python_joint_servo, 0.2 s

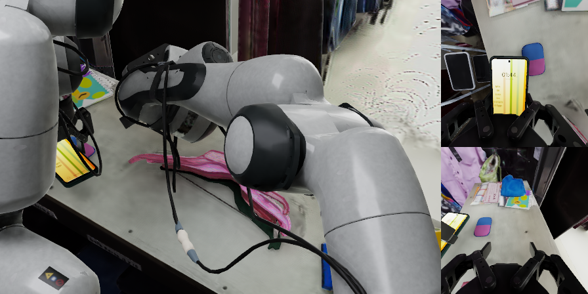R joints 31 63 22 -69 19 167 -54, 617 421 91, 24 66 -71, 95 -32 2, 90. L joints -7 19 37 -134 -19 146 -20, 438 506 67, -2 1 -100, 89 -45 -2, 81. Camera -291 -157 898, 70 29 -65, 38 -92 0
right.servo_j([0.548, 1.100, 0.388, -1.203, 0.335, 2.915, -0.950])
right.gripper.move(0.090)
left.servo_j([-0.126, 0.333, 0.644, -2.333, -0.331, 2.552, -0.341])
left.gripper.move(0.081)

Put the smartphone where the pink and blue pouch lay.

right.servo_j([0.493, 1.113, 0.410, -1.165, 0.335, 2.837, -0.984])
left.servo_j([-0.160, 0.318, 0.640, -2.414, -0.392, 2.622, -0.445])
left.gripper.move(0.041)
